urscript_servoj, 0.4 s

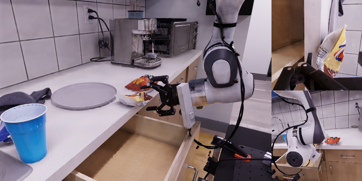R joints -27 22 -6 -155 136 106 -89, 480 -129 34, 95 17 -27, 26 6 96, 81. Camera 177 443 317, 48 -80 -36, -86 -51 0
servoj([-0.4651, 0.3764, -0.1128, -2.7107, 2.3801, 1.8551, -1.5505])
rq_move(16)

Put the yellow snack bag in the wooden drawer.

servoj([-0.4467, 0.4170, -0.0898, -2.6442, 2.4202, 1.8912, -1.5197])
rq_move(15)
